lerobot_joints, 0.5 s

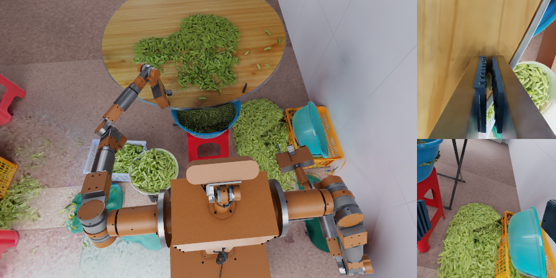R joints 69 -70 -83 -118 13 29 -8, 386 -398 -53, 93 -1 -36, 9 -96 28, 88. L joints -153 -84 146 -56 -58 88 39, 658 203 14, 5 -20 -98, -98 -21 0, 4. Camera -146 36 1105, 46 -3 -89, -9 -100 -2
{"right_j1.pos": 68.7, "right_j2.pos": -69.9, "right_j3.pos": -83.3, "right_j4.pos": -118.3, "right_j5.pos": 12.6, "right_j6.pos": 28.7, "right_j7.pos": -7.8, "right_grip.pos": 100, "left_j1.pos": -153.4, "left_j2.pos": -84.1, "left_j3.pos": 145.5, "left_j4.pos": -55.5, "left_j5.pos": -57.8, "left_j6.pos": 88.1, "left_j7.pos": 38.6, "left_grip.pos": 4}

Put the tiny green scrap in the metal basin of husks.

{"right_j1.pos": 68.5, "right_j2.pos": -69.6, "right_j3.pos": -83.3, "right_j4.pos": -118.0, "right_j5.pos": 12.7, "right_j6.pos": 28.2, "right_j7.pos": -7.7, "right_grip.pos": 100, "left_j1.pos": -154.3, "left_j2.pos": -84.3, "left_j3.pos": 144.1, "left_j4.pos": -56.7, "left_j5.pos": -57.2, "left_j6.pos": 90.4, "left_j7.pos": 38.0, "left_grip.pos": 0}
